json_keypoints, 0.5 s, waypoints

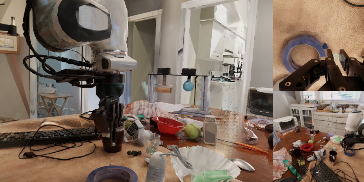R 433 -20 83, 2 -2 -100, 86 52 0, 16. Camera 173 -394 249, 67 73 -9, 74 -67 4
{"arm": {"points": [430.5, -17.8, 203.1, 417.4, -29.6, 83.1, 447.8, -11.2, 83.3]}}

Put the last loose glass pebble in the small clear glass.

{"arm": {"points": [547.4, -17.6, 233.3, 540.9, -25.8, 113.4, 552.7, -9.5, 113.3]}}
